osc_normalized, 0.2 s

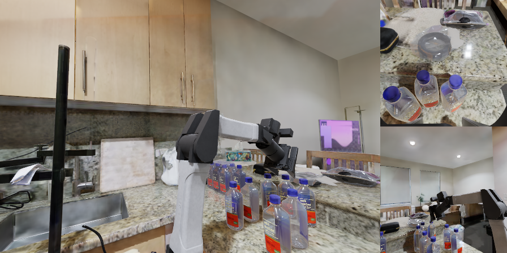R 496 46 208, 85 8 -52, 10 -100 0, 59. Camera -128 -317 376, 48 87 6, 88 -48 -3

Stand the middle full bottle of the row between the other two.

[0.037, -0.028, -0.004, 0.000, -0.004, -0.018, -0.58]
